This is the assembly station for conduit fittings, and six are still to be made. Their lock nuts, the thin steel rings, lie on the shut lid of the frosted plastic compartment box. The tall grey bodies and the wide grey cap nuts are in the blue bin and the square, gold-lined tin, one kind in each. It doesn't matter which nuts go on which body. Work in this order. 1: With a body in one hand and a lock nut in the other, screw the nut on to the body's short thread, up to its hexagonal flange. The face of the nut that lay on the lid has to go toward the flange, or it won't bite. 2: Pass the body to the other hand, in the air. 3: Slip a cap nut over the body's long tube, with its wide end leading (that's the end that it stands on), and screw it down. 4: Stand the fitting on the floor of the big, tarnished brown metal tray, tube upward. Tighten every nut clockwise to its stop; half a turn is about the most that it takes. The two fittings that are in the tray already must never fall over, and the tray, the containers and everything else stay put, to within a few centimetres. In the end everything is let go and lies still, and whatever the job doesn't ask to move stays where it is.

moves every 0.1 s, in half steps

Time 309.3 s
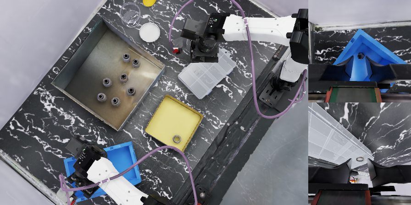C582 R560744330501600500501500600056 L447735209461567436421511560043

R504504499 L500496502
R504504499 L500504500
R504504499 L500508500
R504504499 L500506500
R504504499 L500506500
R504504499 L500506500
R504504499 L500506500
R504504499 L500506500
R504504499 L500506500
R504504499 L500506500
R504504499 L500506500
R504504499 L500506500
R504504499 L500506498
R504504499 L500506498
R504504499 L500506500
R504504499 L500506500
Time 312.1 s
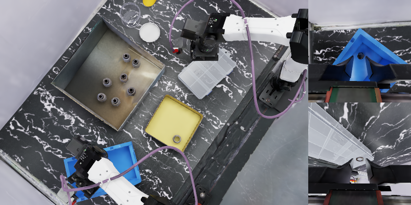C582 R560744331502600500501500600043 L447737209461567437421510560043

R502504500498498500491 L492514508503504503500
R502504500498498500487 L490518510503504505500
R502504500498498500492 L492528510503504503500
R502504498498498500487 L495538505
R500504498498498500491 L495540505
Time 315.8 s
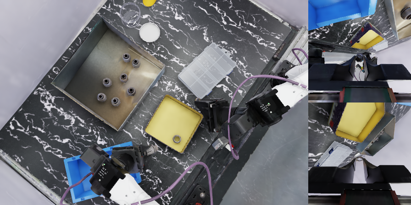C582 R542718275434574510427439468027 L502716240534589529485475596028

R464364361557428577490 L645402561583540434490
R475364364550440577490 L629410551572532438490
R484378378538454567490 L591432530546518459490
R487392388530464559490 L561454515525508476490
R471426427513482540490 L532466505513500487490
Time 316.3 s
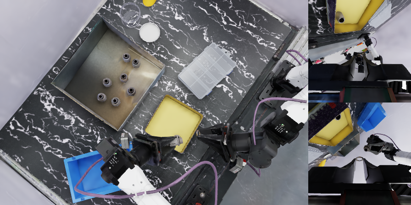C582 R540706249413549494469437429027 L519710247561567542492453588028

R458454460501496524490 L519468502510496491490
R454460488493506516490 L513466503511496493490
R454452498491508514490 L513468503511496493490
R464438494487506515490 L511468504511496493490
R473432490488504517490 L511468504511496493490
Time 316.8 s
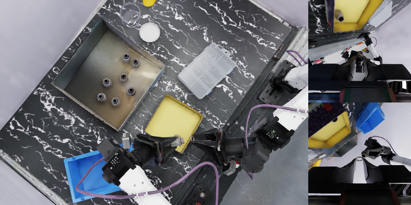C582 R536709247413548496470440426027 L520709247561567542492453588028

R481436488487502515490 L511472504509496494490
R483440489489502515490 L509478502507496494490
R483442489489502515490 L504488501503498493490
R483442489489502515490
R486448491491502512490
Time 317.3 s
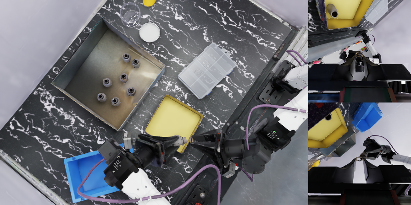C582 R534705245411545494473436428027 L522705247562563546490448585028

R491464498494502510490 L498504498
R497480505497502505490 L496506501
R500492508 L496506501
R502494508 L496506501
R501494506 L496506501
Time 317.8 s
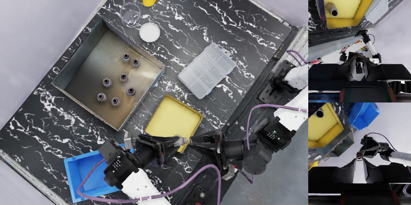C582 R533702245410543493474434429027 L522705247563563546489448585028

R503494505 L498506500
R503496503 L498504500
R503496503
R502498502
hold
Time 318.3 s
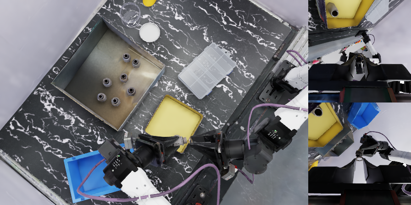C582 R533701245409542494474434430027 L522705247563563546489449585028

hold
R502504500
R502504500
R502504500
R502504500
R502504500
R502504500
R502504500
R498506502511500504490
R495508505518500508490
R493508504518500508490
R490510502513500505490
R487512497507500503490
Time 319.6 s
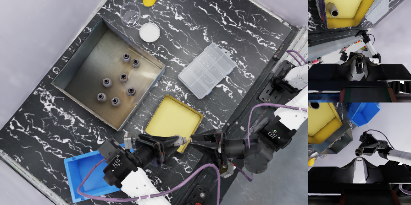C582 R533700246408539496476437426027 L522705247563563546489449585028

R485516497
R485520497
R487520497
R489520496
R491518496
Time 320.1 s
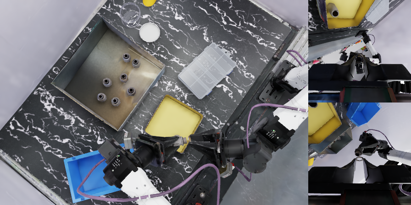C582 R532700246408538496477437426027 L522705247563563545489449585028

R491518496
R491518496
R493518495
R495510497
hold
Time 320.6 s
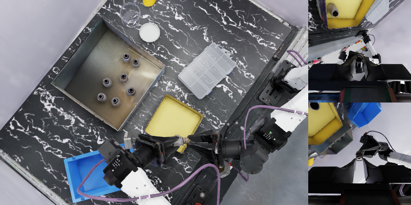C582 R531702246408539497476438425027 L522705247563563545489449585028

hold
hold
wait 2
R497504497
R494506493
R494506493
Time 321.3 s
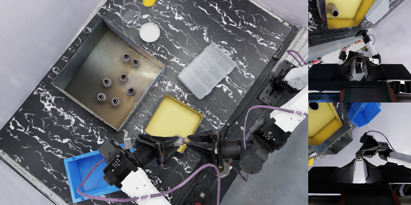C582 R531703246408539497476438425027 L522705247563563545489449585028

R494504493
R495498495494502499490
R493498497488504501490
R494500499473510500490
R495504503461516499490
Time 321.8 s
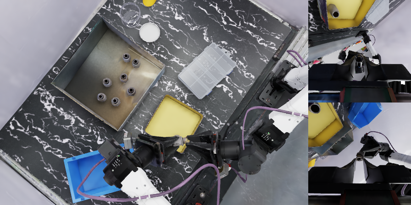C582 R531704246408539498475437426027 L521706247563563545490449586028

R497506505452520499490
R497506505451520499490 L502496500
R497504505452520499490 L504496499
R499506504456518498490 L504496499
R499508506462516496490 L504496499
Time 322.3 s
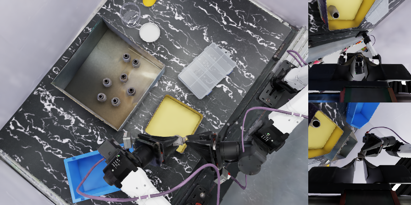C582 R531704246408538496469420448027 L521706248562564546490449585028

R499510506470514496490 L504496499
R499510506479512497490 L504496499
R500510508487510495490 L504496499
R500510508493508495490 L504496499
R500510508497506495490 L504496499
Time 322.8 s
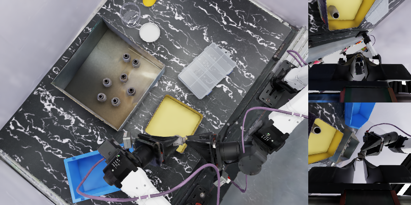C582 R530704246407537495468415458027 L521706248562564546490449585027

R500510508499506494490 L504496499
R500510508501504496490 L504498499
R502510508 L502498500
R502510508 L502498500
R502510508
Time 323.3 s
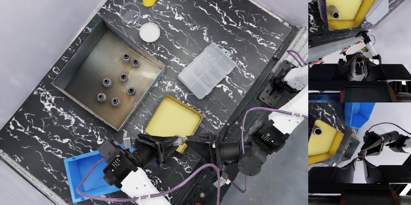C582 R530704246408538496467415460027 L521706248562564546490449585027

R502510508 L504498499
R501508506 L502498500
R501506506
R501506506
R499504506 L504498499
R500500500500500500490
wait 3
R500496500
R502492498
R502492498
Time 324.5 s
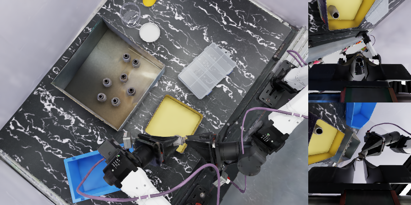C582 R531705246408539496466415459027 L521706248562564546490449585027

R502492498
R504492499
R506492501
R508482500510498506490
R508470498519494510490
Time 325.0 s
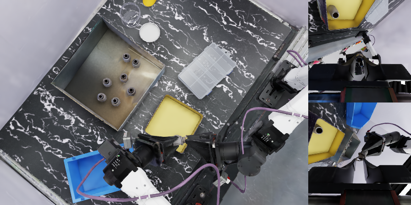C582 R531705246408539497466416458027 L521706248563563546489449585027

R516468500555484518490
R525470500588476525490
R522482497578476519490 L499504496
R513488495556482510490 L496504499
R503472485525486509490 L492506502500500508490
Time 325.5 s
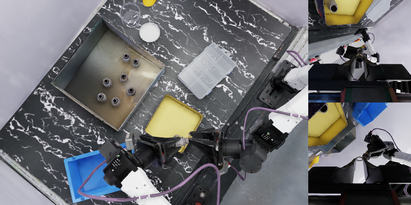C582 R533707249407536504473438427027 L523704247565561545486451586027

R501466479507488511490 L489510505503502512490
R501468479500490510490 L489510505503502512490
R502468481496490509490 L487510505503500512490
R502468481494492510490 L487510505503500512490
R502468481494492510490 L490510502502500510490
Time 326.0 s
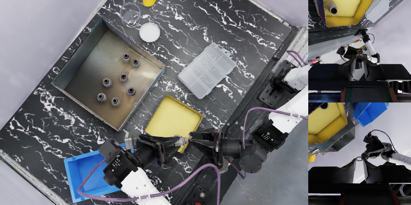C582 R533707248407536504474442422028 L522705247564562546488449585027

R502470481492492510490 L494506501499500506490
R502472483492494510490 L496504499
R501474487492496508490
R502482491493496506490
R503492493494496501490
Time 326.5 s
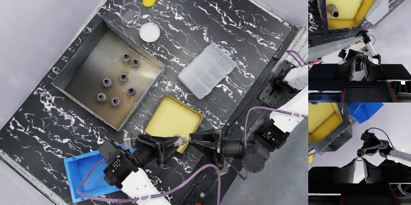C582 R533703247405532502478440423028 L522706247562563546490449585027

R503500495
R503508495
R501510496
R502510498
R500508500
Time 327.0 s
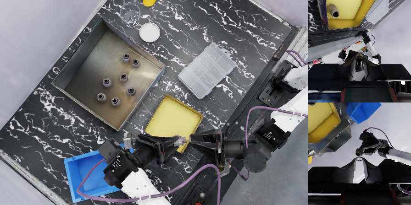C582 R533702246405532500480438424028 L521706247562564546489449585027

R500508502
R500506502
R500506502
R500504502
R500504502
R500504502
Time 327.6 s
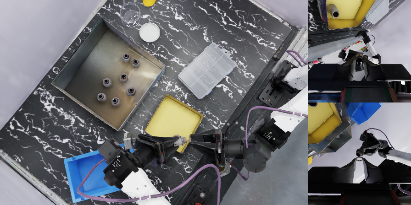C582 R533703246405532499479438424028 L522705247562563545489449585027

hold
hold
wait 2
R497504497500504500490
R498508490500504498490
R496506491
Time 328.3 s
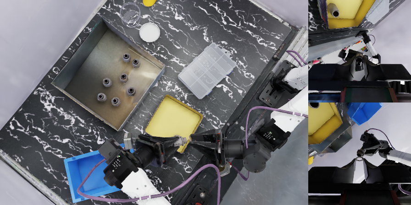C582 R533704246406533499479438424028 L522705247563563545489450586027

R494504491
R488498494
R484492493497506503490
R484490493497504503490
R484488493497504503490
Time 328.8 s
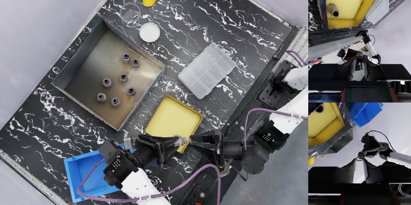C582 R533705246406535500477439424028 L522705247563563545489449586027

R488488494
R488488494
R490488494
R488488494
R490490494
R493494497
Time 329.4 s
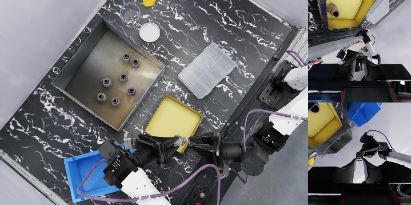C582 R532704244406534499478438425028 L522705247563563545489450586027

hold
R499498504
R499498504
R499498504
R501498504
hold
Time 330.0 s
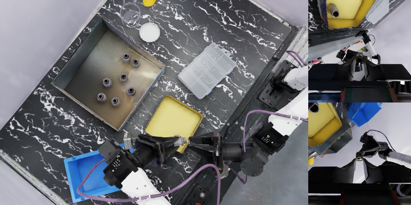C582 R532704245406534500477438425028 L522705247563563545489450586027

R497498503
R493498506
R493498504
R495498503
hold
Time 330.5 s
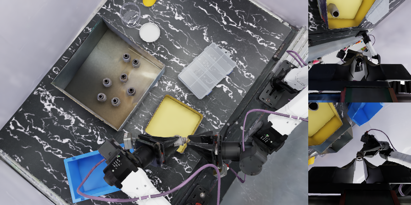C582 R531704246406534501477438425028 L522705247563563545489450586027

R499498496
R499498496
R499498496
R499498496
R499498496
R499498496
R499498496
R499498496
R499498496
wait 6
R494502499
R489502498500502500490
R489502498
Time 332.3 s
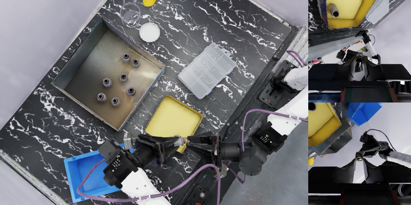C582 R530704245406533501477437425028 L522705247563563545489449586027

R494504499
R496506501496504499490
R497508503490506500490
R495510505475510500490
R495514507463514500490
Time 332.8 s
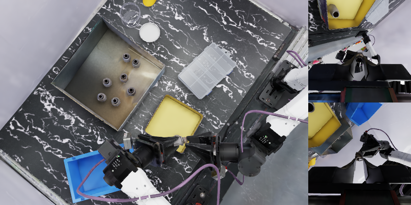C582 R530704245406533501476434429028 L521706247562563546489449586027

R498516509455516500490
R500520510452518499490
R502520510454516498490
R505522511458516497490
R505524511467514497490
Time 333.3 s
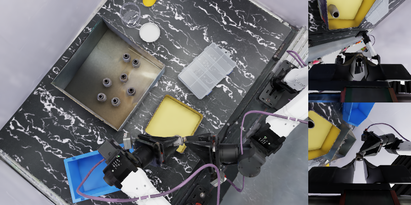C582 R529704245405532500473418450028 L521706247562564546489449586027

R505526513472514496490
R505526513483510496490
R505526513490508494490
R505526513496506493490
R505526513500506492490
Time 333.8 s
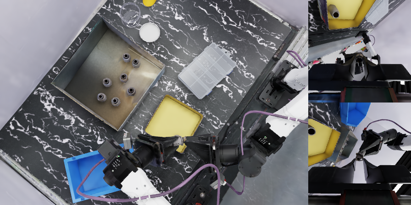C582 R529704245405531499472413459028 L521706247562564546489449586027

R505526513501506494490
R505528513503506493490
R505526513505504493490
R505526513506504492490
R500500500500500500490
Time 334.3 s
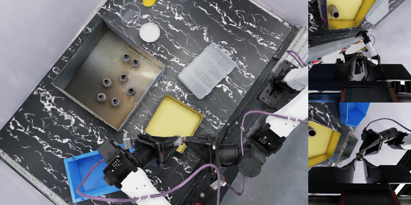C582 R529704245405530499472412462028 L521706247562564546489449585027

hold
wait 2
R497504503506504499490
R493510504512508497490
R491508504511506504490
R493510504509502510490
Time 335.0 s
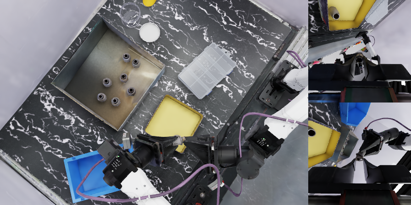C582 R529704245405530502471412461028 L521706248561564546489449585027

R495506505504496519490 L506496499
R495504503502494526490 L506496499
R495502503501492531490 L506496499
R494498501499490533490 L506496499
R494494501500488535490 L506496499
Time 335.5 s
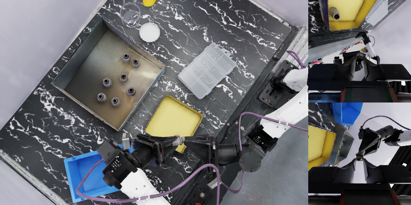C582 R528705245401516499486409461028 L520706248561564546489449585027

R494492501500488537490 L506496499
R494488501504488534490 L506496499
R494484499505488530490 L506496499
R493482497507488521490 L506496499
R493478497509490514490 L506496499
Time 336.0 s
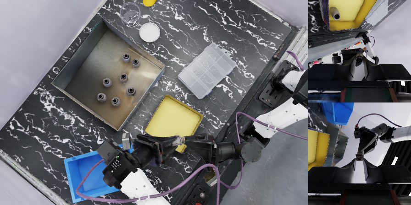C582 R528705246400501496500408460028 L520706247561564546489449586027

R495478497507492511490 L506496499
R495478497504492509490 L506496499
R495478495502492510490 L508496498
R495480495502492508490 L506496499
R495480495500492508490 L506498499
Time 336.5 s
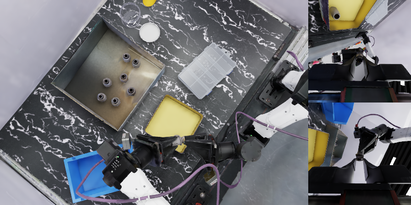C582 R528705246400501496501410457028 L520706247561564546489449586027

R495480495500492508490 L506498499
R495480495500492508490 L506498499
R495480495500492508490 L506498499
R490488492469480509490 L506498499
R483496488439470510490 L506498499
R485502489406474503490 L508498498
R487508489386480493490 L510498500
